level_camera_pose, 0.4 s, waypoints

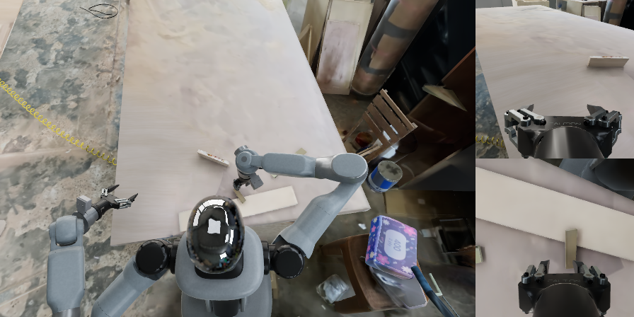R 35 1140 437, -7 100 2, -87 -5 -50, 47. L -470 1057 394, 35 59 73, 91 -3 -42, 101. Camera 1996, 1 89 46, 100 -1 0
R509785359493600502413495450047 L382764349535559573591497458101

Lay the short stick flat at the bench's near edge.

R504786357495600495414493449048
